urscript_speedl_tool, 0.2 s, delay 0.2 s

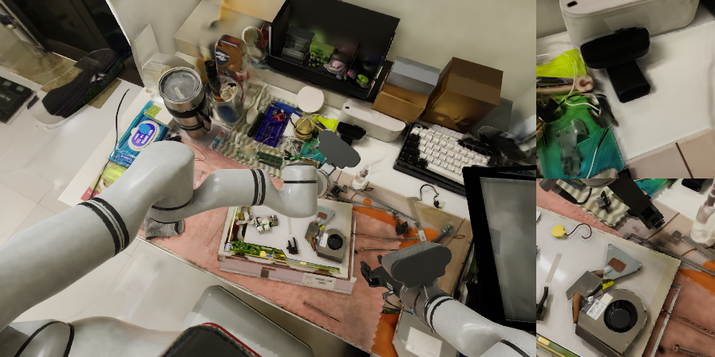R 240 672 72, -14 88 45, 95 0 31, 35. L 175 734 295, 37 85 37, 70 0 -71, 15. Camera 752, 0 92 38, 100 0 0

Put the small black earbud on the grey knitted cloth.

speedl(in_tool([0.000, 0.000, 0.000, 0.00, 0.00, 0.00]), a=5) # right
rq_move(105) # right
speedl(in_tool([-0.020, -0.058, -0.095, -0.01, 0.00, 0.00]), a=5) # left
rq_move(255) # left
